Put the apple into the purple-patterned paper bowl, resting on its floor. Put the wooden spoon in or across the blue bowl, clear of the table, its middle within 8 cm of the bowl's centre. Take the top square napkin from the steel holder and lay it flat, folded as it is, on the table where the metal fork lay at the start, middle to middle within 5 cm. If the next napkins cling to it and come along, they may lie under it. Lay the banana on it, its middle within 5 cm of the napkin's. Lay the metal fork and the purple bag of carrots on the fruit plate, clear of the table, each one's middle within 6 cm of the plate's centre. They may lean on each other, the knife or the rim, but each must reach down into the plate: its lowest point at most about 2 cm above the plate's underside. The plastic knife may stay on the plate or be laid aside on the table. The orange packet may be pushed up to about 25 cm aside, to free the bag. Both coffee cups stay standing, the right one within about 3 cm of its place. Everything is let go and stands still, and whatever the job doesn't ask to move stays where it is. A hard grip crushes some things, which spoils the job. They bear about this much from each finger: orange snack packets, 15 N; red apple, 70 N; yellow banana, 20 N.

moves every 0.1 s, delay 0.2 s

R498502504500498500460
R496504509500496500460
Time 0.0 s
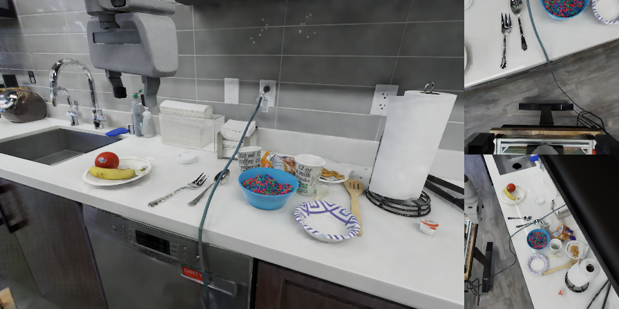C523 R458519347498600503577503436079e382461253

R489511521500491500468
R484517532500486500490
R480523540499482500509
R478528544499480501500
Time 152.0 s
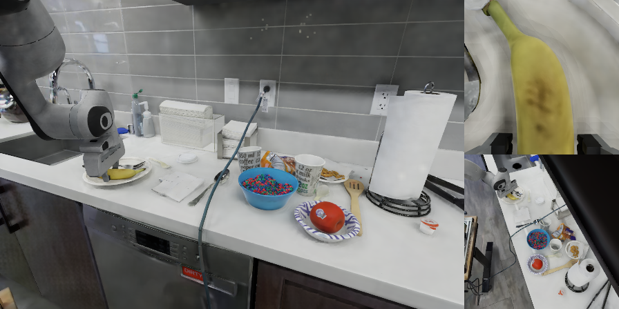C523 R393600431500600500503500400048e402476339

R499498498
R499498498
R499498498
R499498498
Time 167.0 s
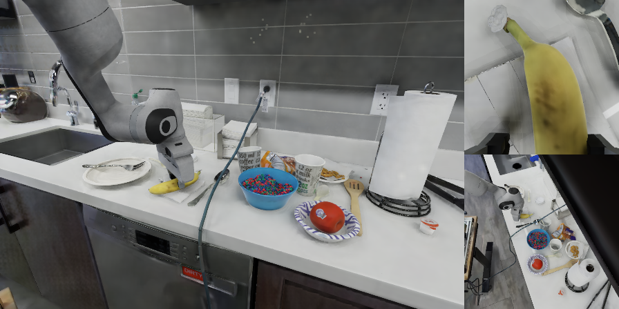C523 R454596415504600503559500419055e422470329

R501503501
R501503501
R501503501
R500503501
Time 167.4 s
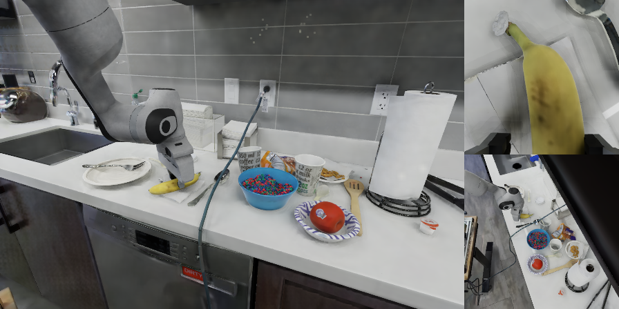C523 R454596415504600503559500419053e422470329

R500503501
R500503501
R499503501
R499502502
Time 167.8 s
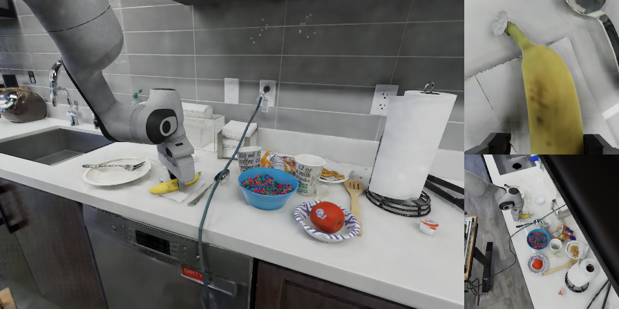C523 R455596415504600503560500420053e422470329

R500501502
R500500503
R500499503
R501499503
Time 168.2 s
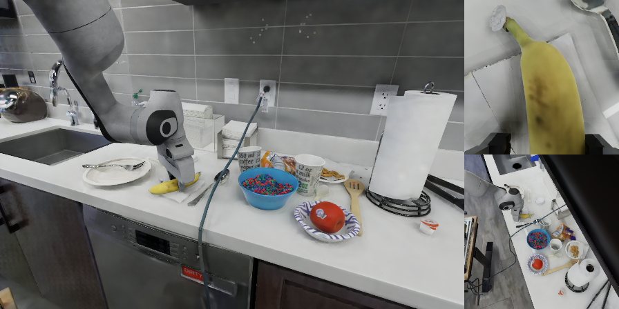C523 R454597415503600503560500420053e422470330

R501495502
R501491502
R501480501501501499500
R501469500
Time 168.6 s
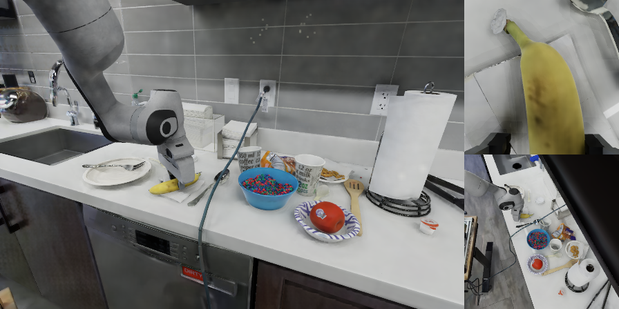C523 R454596415503600503560501420053e422470330

R506454499500504500500
R510442496500507500500
R520433495500513501500
R527429494501518501500
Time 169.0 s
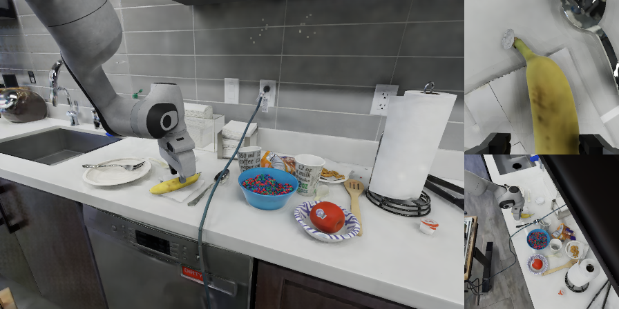C523 R456590417503600505559502419053e422468327

R534430494501522501500
R537433495501524501500
R543443496501525501495
R547451498502526502495
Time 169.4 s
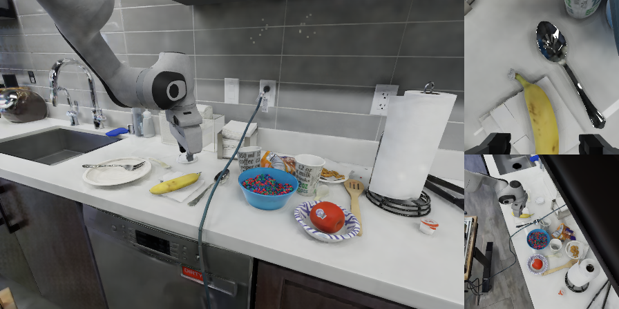C523 R464571418503600507547505412053e421463320

R548465499501524502495
R547475500501523502495
R544483501500521501495
R544489504500520501495
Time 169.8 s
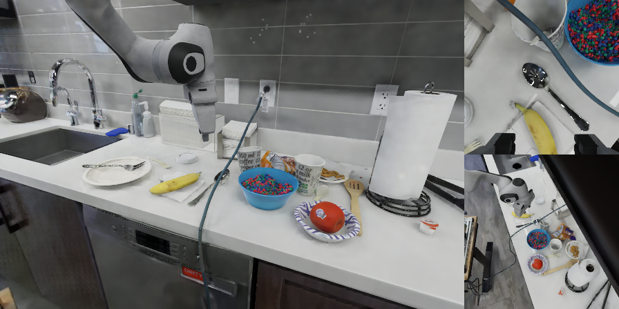C523 R479556418504599510526509404042e422462316

R545493506500520502495
R545494507500519502495
R548496508500519502495
R549497509500519501495
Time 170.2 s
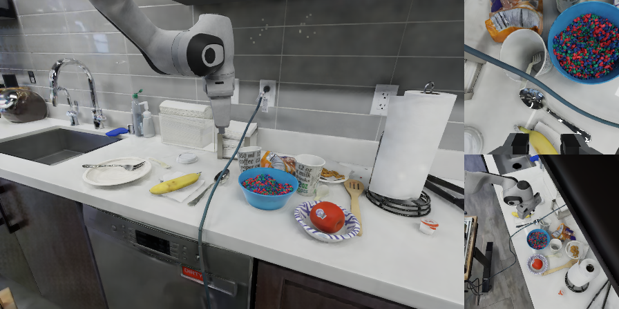C523 R492552419504599512509512401028e426464319

R548498510499519501495
R548500511499519502495
R549501512500519502495
R550501512500519502495
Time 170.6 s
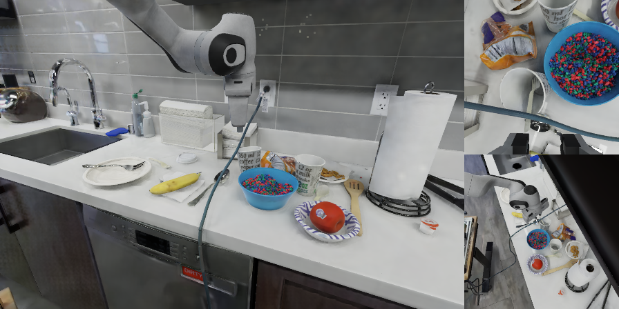C523 R506552421505599514493514401016e431469324

R550504512500519501495
R550506513500518501495
R546507513500517501500
R542514515499515501500
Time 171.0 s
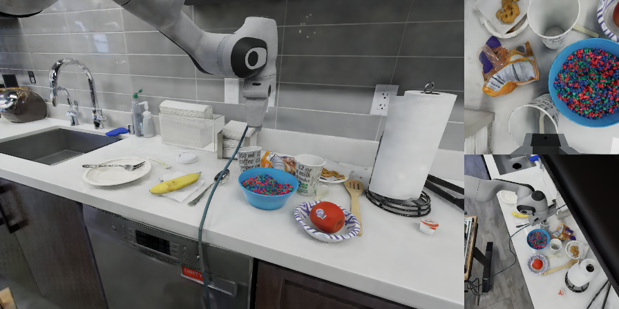C523 R521553423506599515477516404000e438477329

R539520515499513501500
R535522515499512500500
R524516512498509500500
R518514511498507500500
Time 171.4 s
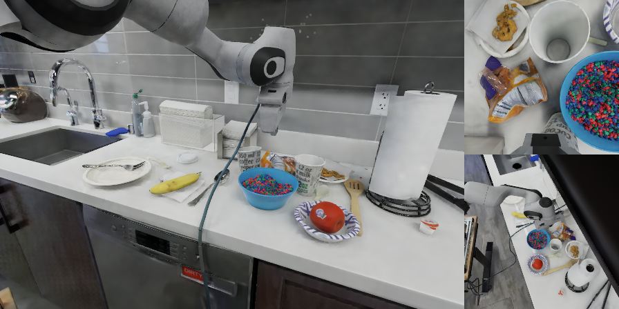C523 R533558426506599516465517408000e445487335

R513511510498506500500
R511509509499506500500
R510509507499505500500
R509508505498505500500
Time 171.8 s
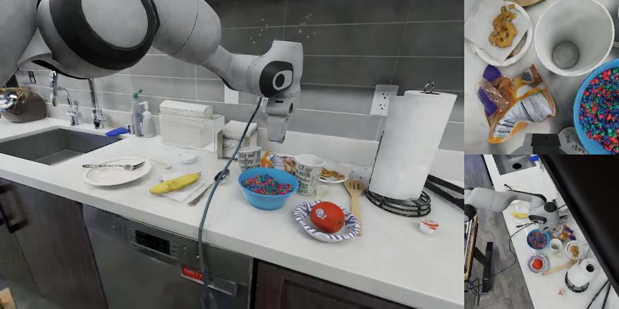C523 R538565429507599516461517409000e450496338

R507505504498505500500
R506503505498505500500
R505502505499504500500
R505502505499504500500
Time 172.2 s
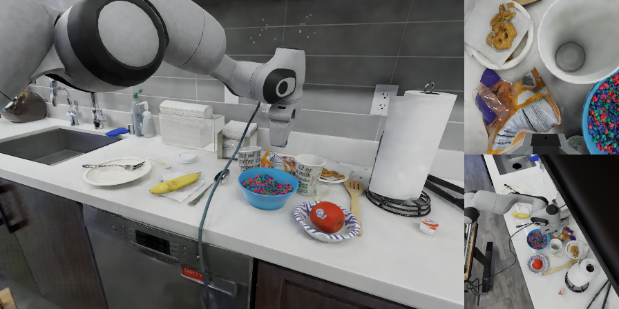C523 R541569430507599516460517410000e452501339

R505503504499504500500
R503501503498504500500
R501498502498504500500
R500496502498504500500
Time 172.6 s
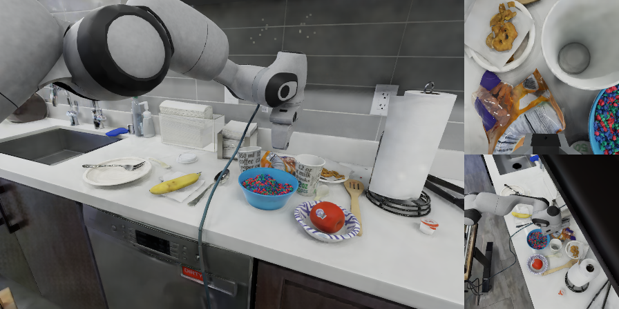C523 R543571431507598516459517410000e453504340

R499494502498504500500
R499494501498503500500
R499494501498503500500
R500495501498503499500
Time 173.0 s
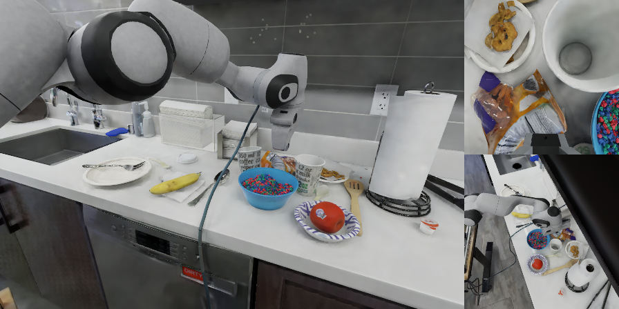C523 R543571432507599516459517411000e454505340

R500497500
hold
hold
hold
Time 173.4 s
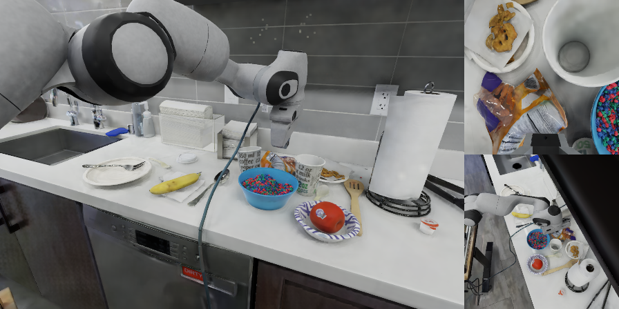C523 R543570432506599515456517412000e454505340

hold
hold
hold
hold
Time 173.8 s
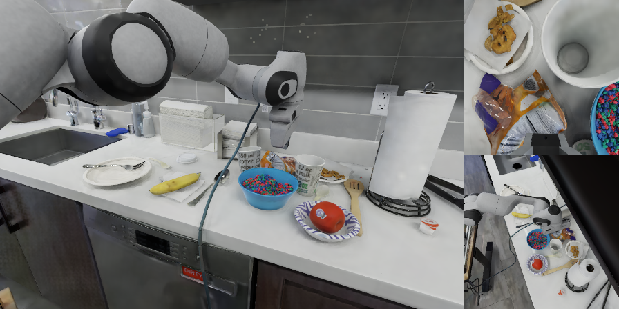C523 R543570432508599514456516412000e454506341

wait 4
R502505499500502499500
R504509499499504498500
R509522498498509496500
R512533498497513494500
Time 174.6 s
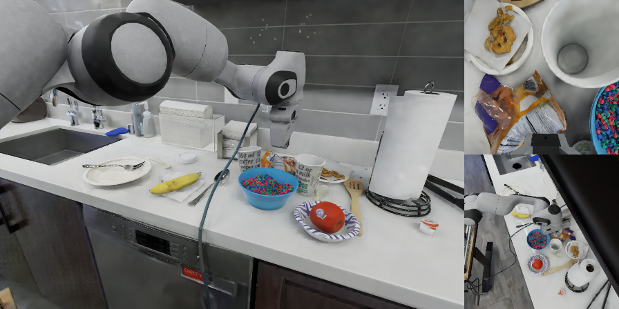C523 R543570432508599513455516412000e454506341

R513540499497513494500
R512542501497511494500
R509539502499507495500
R508534504500503496500
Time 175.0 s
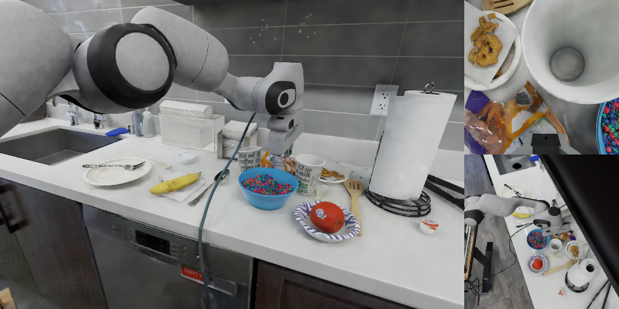C523 R546579430513599508446514417000e454510343

R504527505501499498500
R502522506501497499500
R496514509501492501500
R491508512502487502500
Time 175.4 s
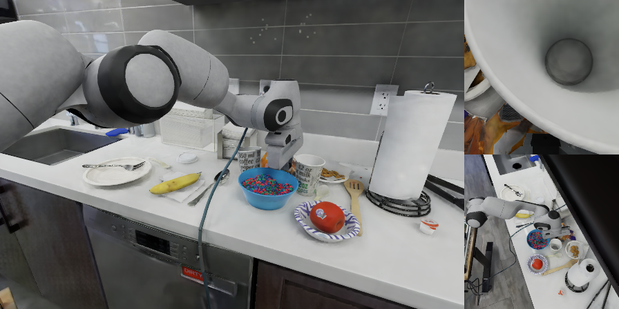C523 R546590430516599506443514419000e454515344

R486503514502482503500
R484500514502480504500
R483499513502479505500
R482499512502478506500
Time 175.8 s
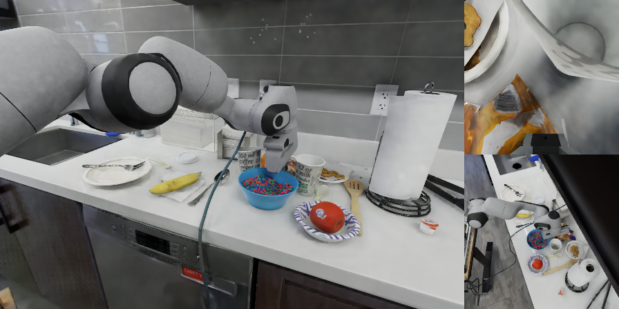C523 R543593432514599507451513414000e454517345

R482499511502478506500
R484498509501479505500
R487498507501483504500
R489498506501485504500
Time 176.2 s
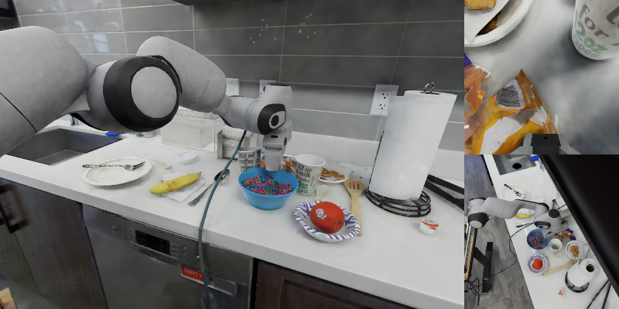C523 R538593437509599510469512406000e454518345

R490498505501486503500
R491498504501486503500
R491499504501487503500
R492499504501488503500
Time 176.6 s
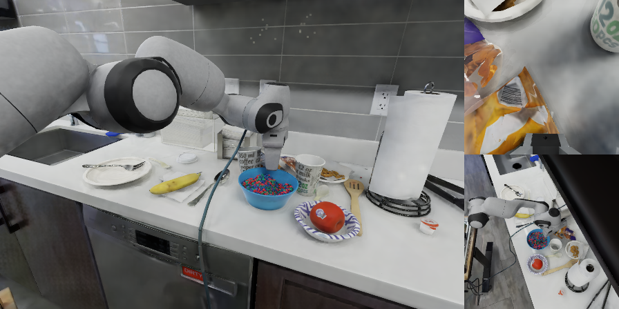C523 R535593439506599511481512403000e454518345

R492498503501489503500
R494498503501492503500
R495498503502494503500
R495498502502495503500
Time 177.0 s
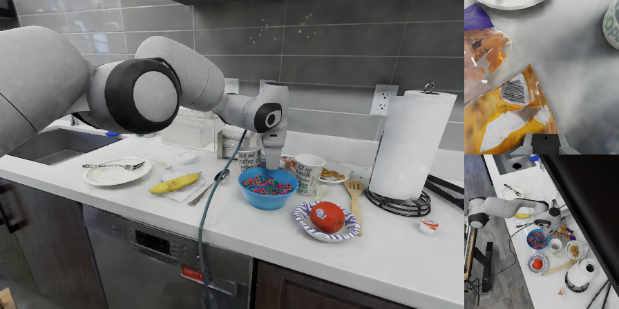C523 R534593440505599511489511401000e453518345

R496498502502496502500
R496498502502496502500
R496498502502496502500
R497498502501497502500
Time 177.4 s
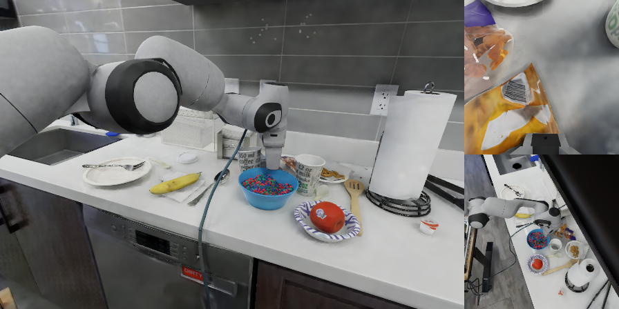C523 R533593440504599511491511401000e454518345

R498498501
R498499500
hold
hold
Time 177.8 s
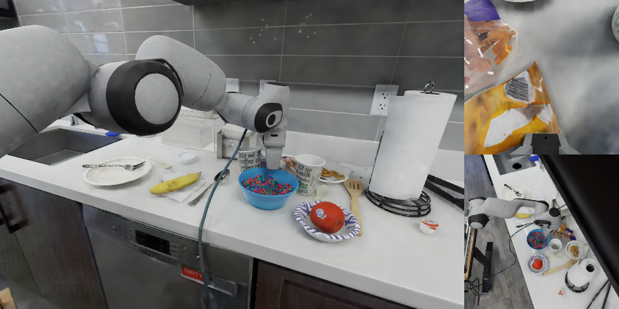C523 R533592440502599512494512401000e454518345

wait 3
R502496498500503500500
R503492496501505500500
R505481492502512500500
R508471487503518500500
R510462485507522500500
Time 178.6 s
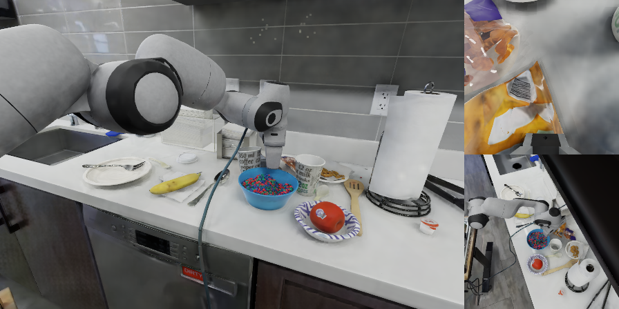C523 R532591440502599513493513401000e454516345

R511456484510523498500
R514460489514521496500
R516466493516519494500
R520479500518517491500
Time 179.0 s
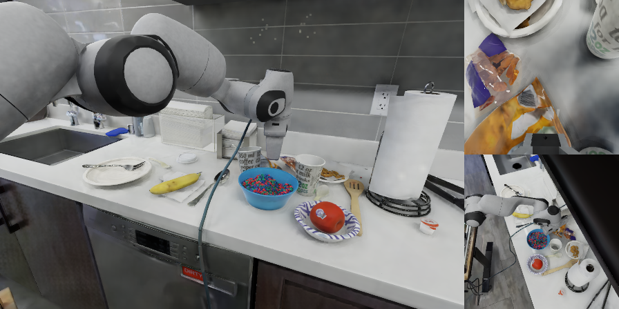C523 R536580439507598518478519405000e453509343

R525489506519515488500
R526498509517513488540
R525503510515511489540
R520504509512509492540
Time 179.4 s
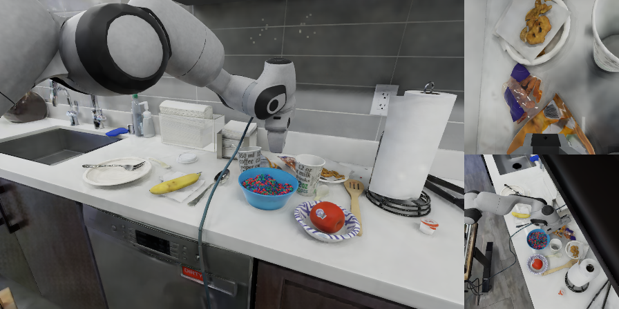C523 R543572441520592533469538413005e452502341

R517508508509507495528
R515511508506506497514
R514511508505505498506
R515510509505505498500
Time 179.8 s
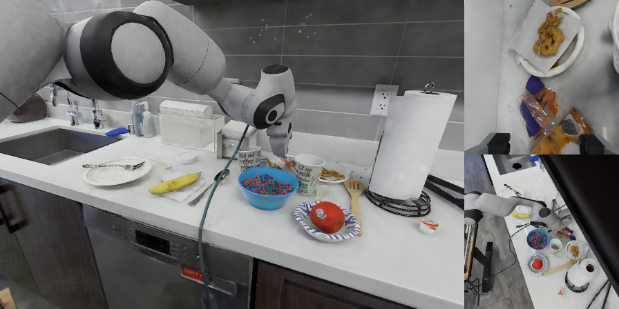C523 R547572443529587541469549418057e452504341

R516509509505505498500
R516510508505505499500
R516510508504505499500
R515509507504504499500
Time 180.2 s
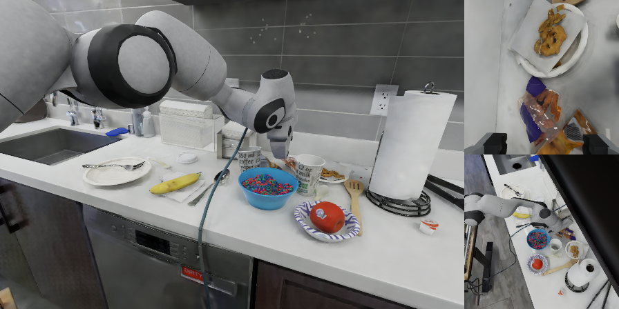C523 R549575445530586541468550419059e453508342

R512507506504504499500
R510505504503504500500
R509503503503504500500
R508502503503504500500
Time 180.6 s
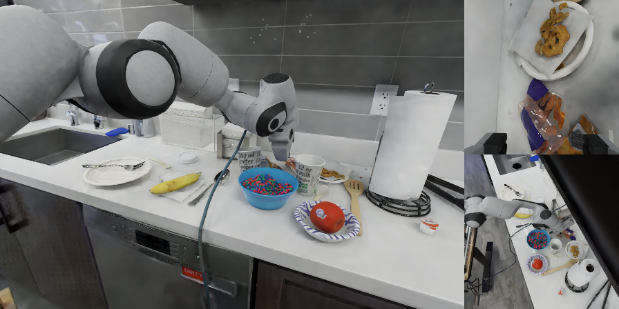C523 R550577446531585542468551420059e454511343

R508502502503504500500
R506502502502503500500
R504502502
R502502502
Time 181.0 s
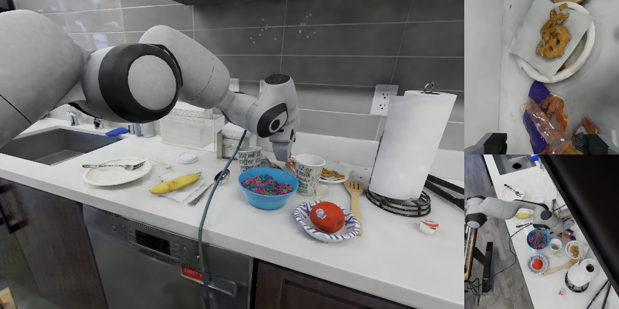C523 R552577446532585543466552421059e455513343

hold
hold
R498499500
R498498500
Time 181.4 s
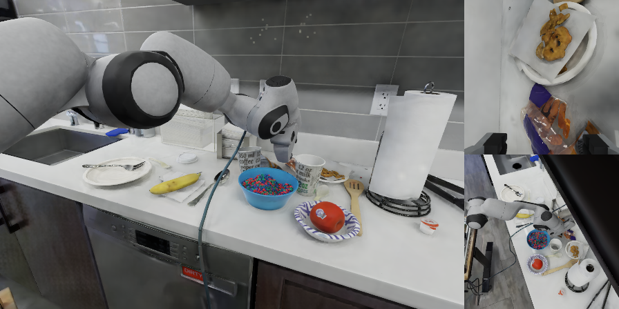C523 R553578447533584543466553422059e455515343

R498499499
R499499499
R499499498
R500499498
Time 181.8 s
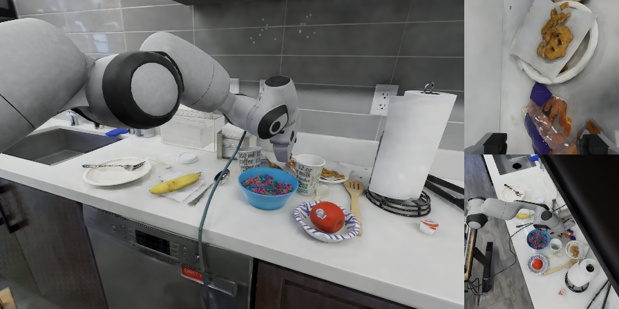C523 R553577447533584543466553422059e455515344

R499502499
R498505501
R498514504
R497522507
R497528510
R498530512
R501522511
R503519510
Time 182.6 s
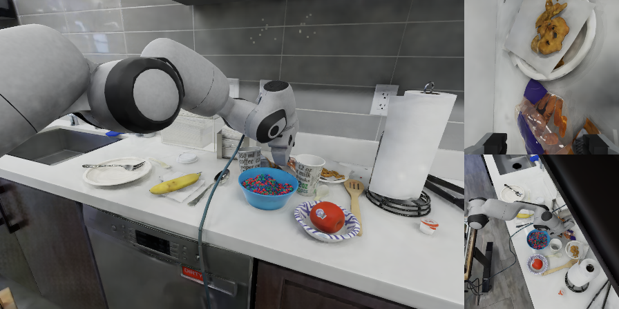C523 R551582448532585542465552422059e455518344

R504516509
R504511507
R504511507
R504510506
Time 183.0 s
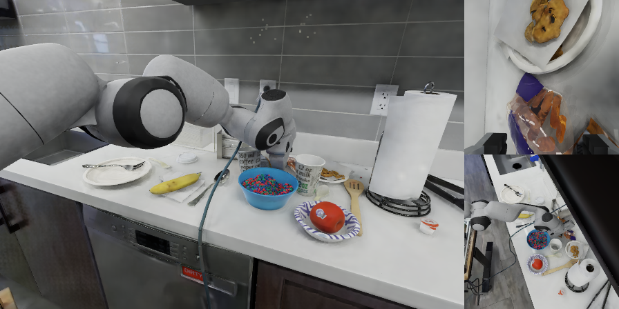C523 R551588450532585543465552422059e455524345

R504510505
R505511505500500499495
R505511504500500499495
R506510503500500499490
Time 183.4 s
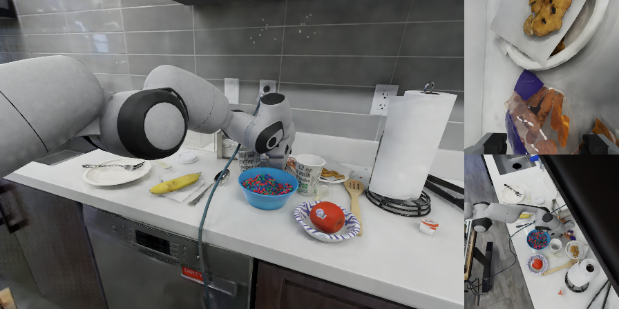C523 R550591452532585543465553422058e456529346

R506510501
R507508500500500499495
R507507498500500499506
R507506498
